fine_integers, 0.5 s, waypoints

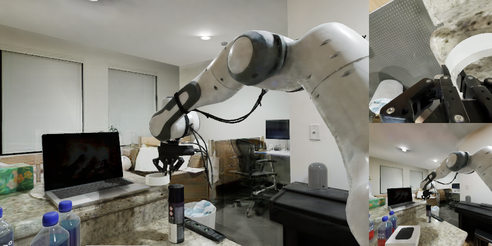R 750 -205 151, 28 -15 -95, 47 88 0, 14. Camera 23 399 365, 72 -70 1, -70 -72 -1
75025,-20458,15094,6837,27369,-1163,1420

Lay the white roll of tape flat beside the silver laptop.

75536,-20742,13775,6829,27156,-1170,21
